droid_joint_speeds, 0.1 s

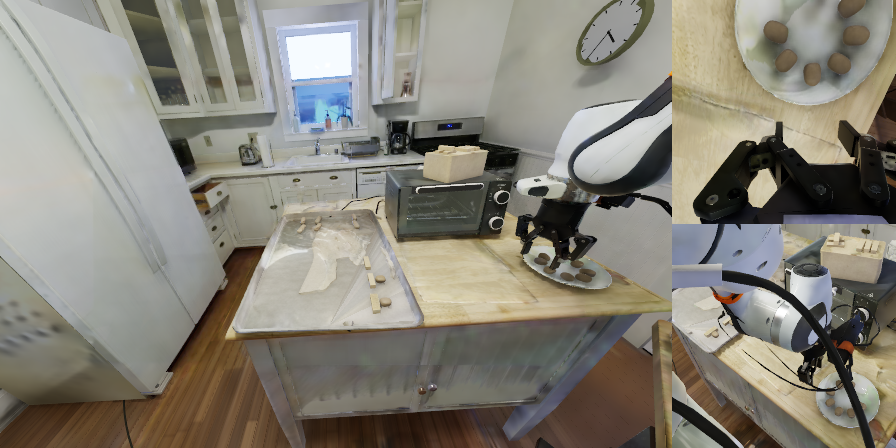R joints -36 -4 7 -162 -3 157 -94, 318 -175 66, -2 0 -100, -93 38 2, 62. Camera 298 483 428, 71 -53 -47, -63 -78 -7

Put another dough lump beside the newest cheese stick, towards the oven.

[-0.15, 0.04, -0.23, 0.04, -0.03, 0.00, -0.50, 0.29]
